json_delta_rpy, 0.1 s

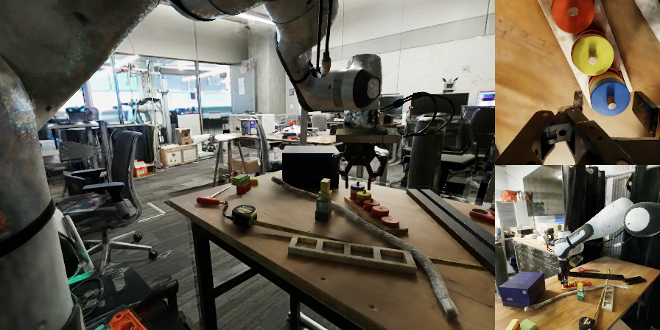R 743 34 50, 5 1 -100, -45 90 -2, 50. Camera 46 -297 280, 64 74 -22, 75 -66 -3

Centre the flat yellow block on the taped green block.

{"arm": {"position": {"x": -1.1, "y": 0.2, "z": 14.9}, "rotation": {"roll": 0.1, "pitch": 0.0, "yaw": 0.0}, "grip": 1.00}}
